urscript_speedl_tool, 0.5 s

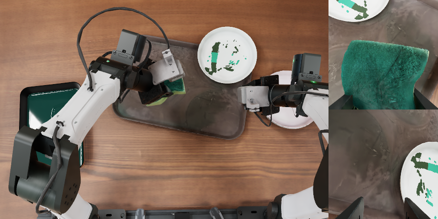R 216 833 318, -61 72 32, -7 -45 89, 40. L -9 787 324, 57 80 17, 32 -3 -95, 46. Camera 915, -2 95 31, 100 2 0

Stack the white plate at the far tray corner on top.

speedl(in_tool([0.006, 0.014, 0.024, 0.03, 0.02, -0.10]), a=5) # right
rq_move(145) # right
speedl(in_tool([0.000, 0.000, 0.000, 0.00, 0.00, 0.00]), a=5) # left
rq_move(178) # left
